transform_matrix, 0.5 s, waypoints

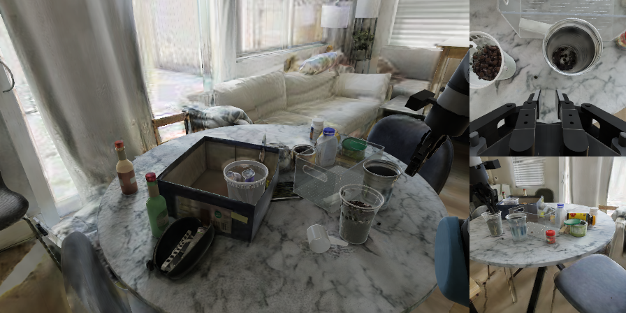R 328 -176 173, 24 6 -97, 10 -99 -4, 20. Camera 107 520 520, 71 -53 -46, -61 -79 -3
matrix: 0.965 0.096 0.245 0.328 0.084 -0.995 0.059 -0.176 0.249 -0.037 -0.968 0.173; gripper: 0.020

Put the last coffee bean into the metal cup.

matrix: 0.882 0.259 0.394 0.317 0.235 -0.966 0.110 -0.144 0.409 -0.005 -0.913 0.074
